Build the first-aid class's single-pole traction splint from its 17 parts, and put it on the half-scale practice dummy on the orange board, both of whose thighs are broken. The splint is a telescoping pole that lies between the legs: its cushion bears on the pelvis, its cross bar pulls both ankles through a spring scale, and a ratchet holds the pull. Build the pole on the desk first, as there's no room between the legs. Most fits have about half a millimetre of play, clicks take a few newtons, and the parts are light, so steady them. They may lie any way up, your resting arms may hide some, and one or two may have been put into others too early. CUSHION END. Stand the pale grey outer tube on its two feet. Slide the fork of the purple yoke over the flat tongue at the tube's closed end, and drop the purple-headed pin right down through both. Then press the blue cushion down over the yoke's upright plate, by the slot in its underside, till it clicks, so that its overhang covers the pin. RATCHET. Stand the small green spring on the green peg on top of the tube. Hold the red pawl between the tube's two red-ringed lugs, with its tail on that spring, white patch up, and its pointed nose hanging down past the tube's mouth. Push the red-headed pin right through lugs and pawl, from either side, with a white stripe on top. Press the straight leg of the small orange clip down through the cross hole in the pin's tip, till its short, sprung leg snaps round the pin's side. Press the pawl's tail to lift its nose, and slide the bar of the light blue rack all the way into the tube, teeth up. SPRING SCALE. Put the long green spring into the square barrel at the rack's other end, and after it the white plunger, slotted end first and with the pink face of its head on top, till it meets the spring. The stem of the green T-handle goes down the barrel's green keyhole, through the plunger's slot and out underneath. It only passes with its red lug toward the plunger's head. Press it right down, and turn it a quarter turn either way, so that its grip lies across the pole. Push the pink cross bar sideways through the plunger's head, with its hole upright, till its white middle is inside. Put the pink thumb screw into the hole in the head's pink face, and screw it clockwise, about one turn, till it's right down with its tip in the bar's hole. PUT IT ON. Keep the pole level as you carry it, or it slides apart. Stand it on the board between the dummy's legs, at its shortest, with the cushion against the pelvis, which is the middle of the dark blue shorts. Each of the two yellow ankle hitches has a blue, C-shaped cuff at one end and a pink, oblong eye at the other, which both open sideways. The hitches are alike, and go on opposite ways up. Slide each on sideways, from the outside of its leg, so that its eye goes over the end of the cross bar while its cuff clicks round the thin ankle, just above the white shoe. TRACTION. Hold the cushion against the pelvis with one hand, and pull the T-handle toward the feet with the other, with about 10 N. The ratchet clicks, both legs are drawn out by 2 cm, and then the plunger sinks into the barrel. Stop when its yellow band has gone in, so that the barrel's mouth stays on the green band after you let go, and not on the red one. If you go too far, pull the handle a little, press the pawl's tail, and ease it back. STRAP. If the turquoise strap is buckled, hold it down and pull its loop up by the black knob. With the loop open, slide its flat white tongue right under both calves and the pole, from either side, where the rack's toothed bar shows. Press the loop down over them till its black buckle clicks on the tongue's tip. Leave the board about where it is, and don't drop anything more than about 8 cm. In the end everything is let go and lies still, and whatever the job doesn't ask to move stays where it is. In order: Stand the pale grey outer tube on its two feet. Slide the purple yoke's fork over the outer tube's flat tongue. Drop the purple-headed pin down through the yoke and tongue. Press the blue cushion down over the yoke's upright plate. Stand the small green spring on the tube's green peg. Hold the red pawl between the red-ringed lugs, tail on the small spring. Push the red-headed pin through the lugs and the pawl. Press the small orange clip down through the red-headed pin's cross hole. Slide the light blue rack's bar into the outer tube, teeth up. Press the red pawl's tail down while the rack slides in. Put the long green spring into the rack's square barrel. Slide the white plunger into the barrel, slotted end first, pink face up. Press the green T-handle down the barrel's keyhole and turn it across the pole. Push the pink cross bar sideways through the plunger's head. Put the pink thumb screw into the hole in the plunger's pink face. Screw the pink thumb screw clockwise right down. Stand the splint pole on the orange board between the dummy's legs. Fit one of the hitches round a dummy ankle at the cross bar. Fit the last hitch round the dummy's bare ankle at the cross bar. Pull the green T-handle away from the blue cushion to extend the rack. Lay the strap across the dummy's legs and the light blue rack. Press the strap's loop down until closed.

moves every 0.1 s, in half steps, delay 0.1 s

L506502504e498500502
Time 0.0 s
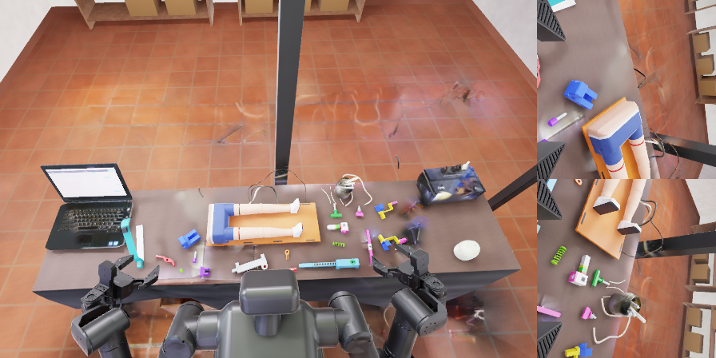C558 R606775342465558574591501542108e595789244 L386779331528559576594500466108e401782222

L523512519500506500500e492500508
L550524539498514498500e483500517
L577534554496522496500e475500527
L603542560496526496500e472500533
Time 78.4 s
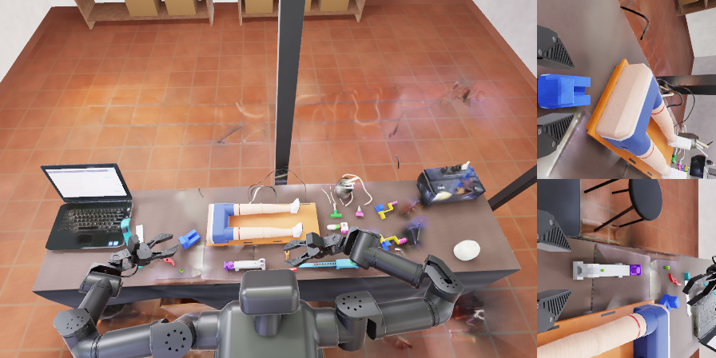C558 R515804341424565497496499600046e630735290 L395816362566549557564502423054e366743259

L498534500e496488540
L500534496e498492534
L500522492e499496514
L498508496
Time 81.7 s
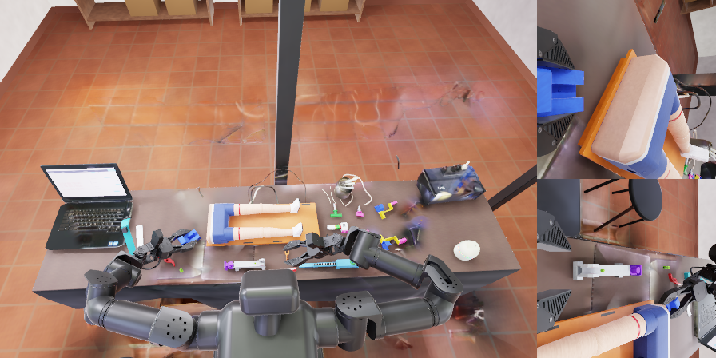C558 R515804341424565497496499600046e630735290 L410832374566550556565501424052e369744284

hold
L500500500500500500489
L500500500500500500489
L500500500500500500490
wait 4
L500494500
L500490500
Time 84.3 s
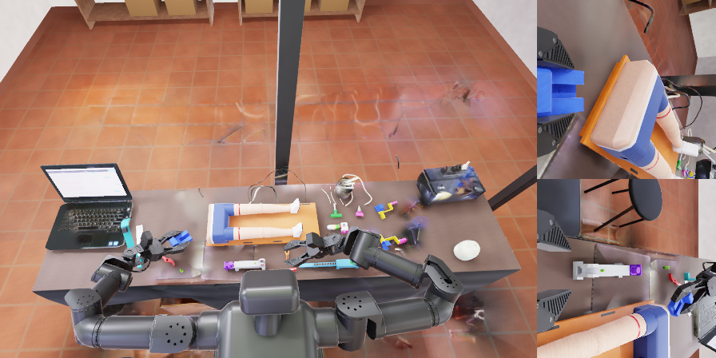C558 R515804341424565497496499600047e630735290 L403823368565550556565501424052e366741270

L498494498
L498494498
L498494496
L498494496
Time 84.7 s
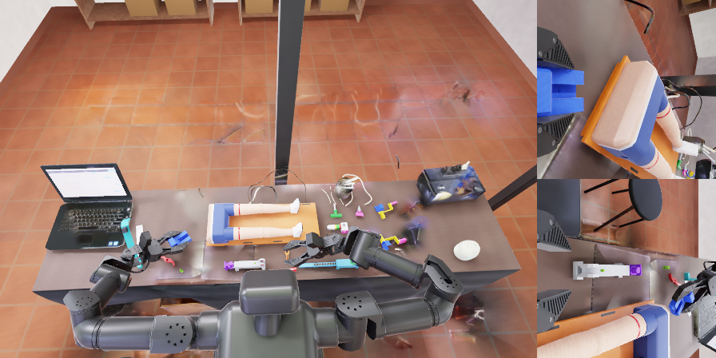C558 R515804341424565497496499600047e630735290 L402822368565550557565501424052e366741269

L500494498
L498494498
L498494496
L498494498
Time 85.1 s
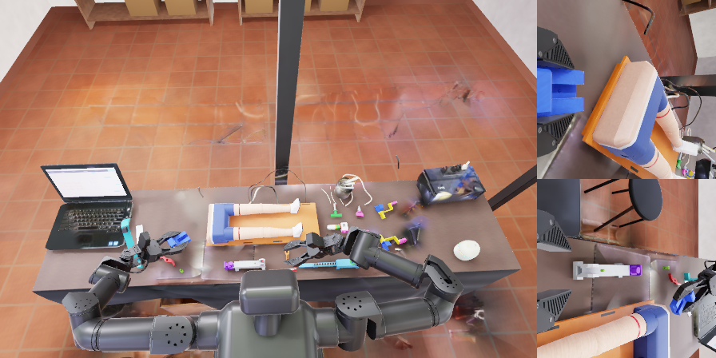C558 R515804341424565497496499600047e630735290 L402822367565550557565501424052e366741268

L502496500
L502496500
L502496500
L504496500
hold
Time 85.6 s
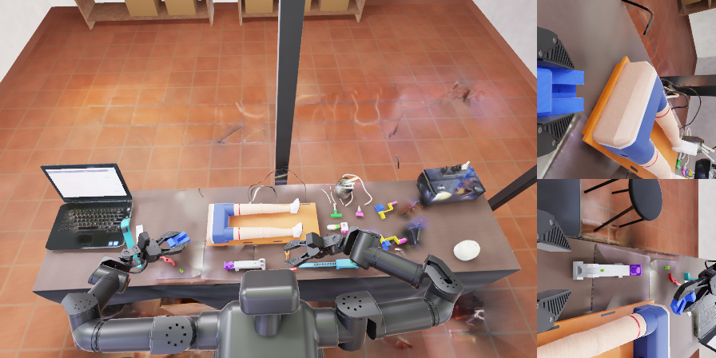C558 R515804341424565497496499600047e630735290 L402821367566550556565501424052e366741267

hold
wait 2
L500476500
L500450500
L500430506
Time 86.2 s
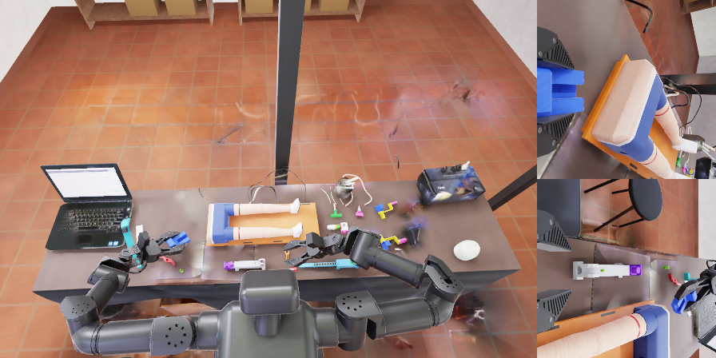C558 R515804341424565497496499600047e630735290 L401818366566551556565500424052e366741263

L502428508
L502456506
L502482504
hold
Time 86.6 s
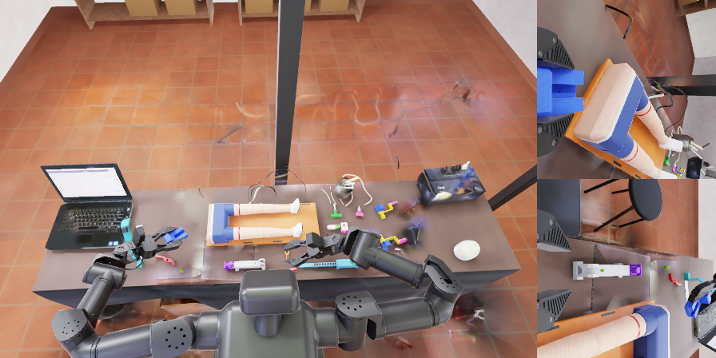C558 R515804341424565497496499600047e630735290 L402809367566550556565501424052e366742257

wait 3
L508498504e500498506
L523490519498502498490e499496518
L548478541496506498490e496492538
L573464556496508498490e497486556
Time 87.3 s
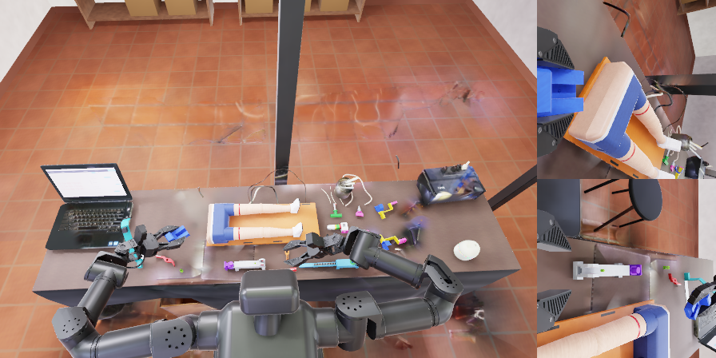C558 R515804341424565497496499600047e630735290 L406807371567550554563499423052e366741261

L597454561494512500490e498478568
L617450558490516501490e502470580
L635446549488518505490e509462589
L644446532487520511490e515446593
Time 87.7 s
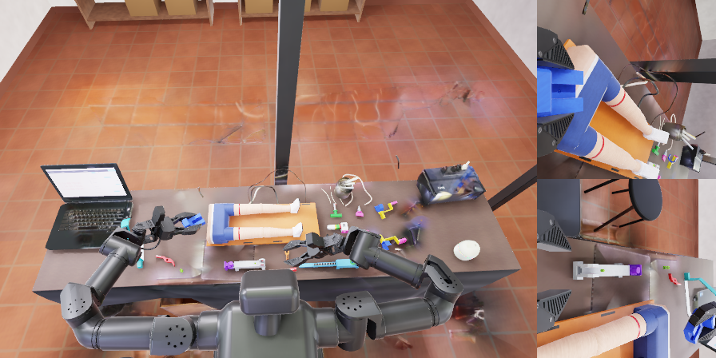C558 R515804341424565497496499600047e630735290 L429798382571555544556493418052e367734276

L646448508485524519490e523432593
L639460482482526527490e533422590
L627470457482526535490e543414585
L602484435484526543490e552406573
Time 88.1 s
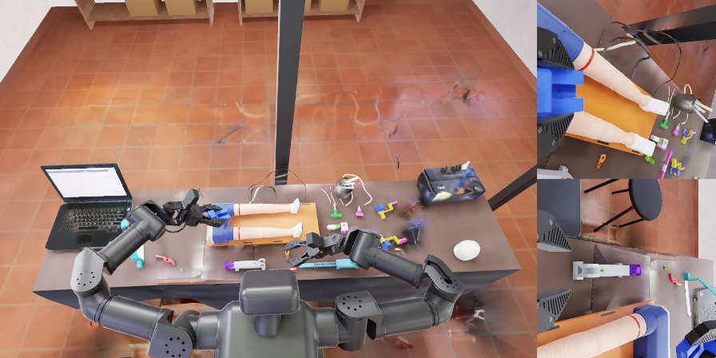C558 R515804341424565497496499600047e630735290 L457791379565572523543490410052e374720294

L570496420485526551490e561402561
L535504410489522557490e567402550
L503506408491520560490e570404536
L473504412493520562490e573408524
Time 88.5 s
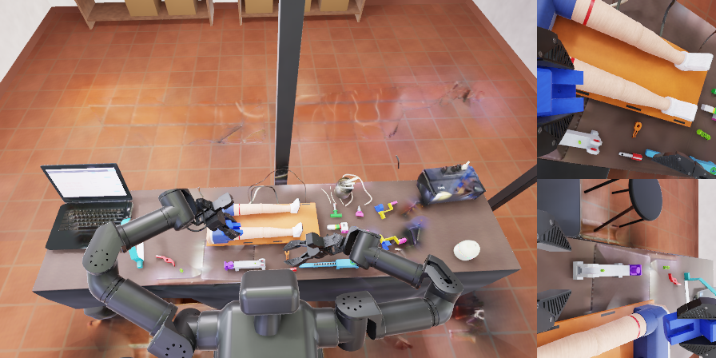C558 R515804341424565497496499600047e630735290 L465792361534594506531495405052e386701305

L448500423497516562490e573416514
L435492434501514558490e568426504
L431486446501512550490e560438497
L438484461502508542490e550452495
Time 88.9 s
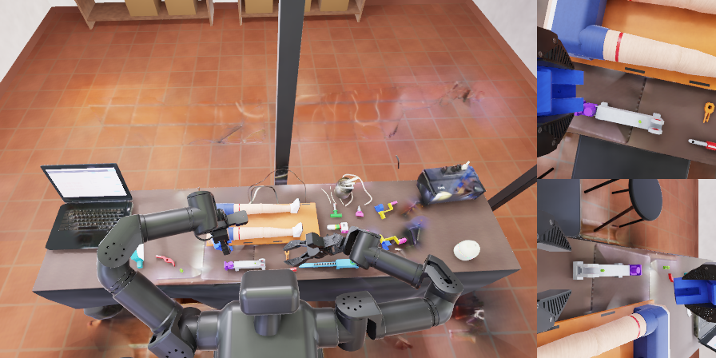C558 R515804341424565497496499600047e630735290 L453791346494600503522504403052e399687307

L449486473502504532490e538466496
L471490484501504520490e524480497
L488494495502502508490e510492499
hold
